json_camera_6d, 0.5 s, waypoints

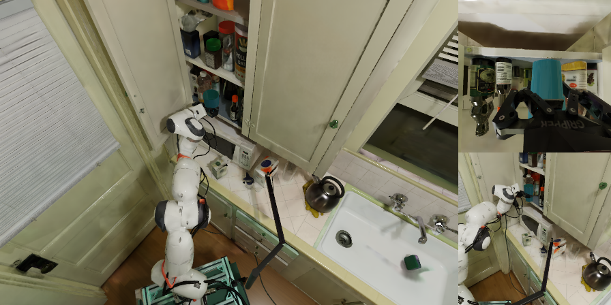R -96 -267 1336, 50 -42 75, -84 -45 31, 76. Camera 1372, 0 -58 -81
{"arm": {"position": [-0.096, -0.267, 1.336], "rotation": [-0.204, 0.790, 0.578, -0.839, -0.445, 0.312], "gripper": 0.076}}

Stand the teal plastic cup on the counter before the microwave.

{"arm": {"position": [-0.162, -0.107, 1.387], "rotation": [-0.210, 0.790, 0.575, -0.828, -0.457, 0.326], "gripper": 0.036}}
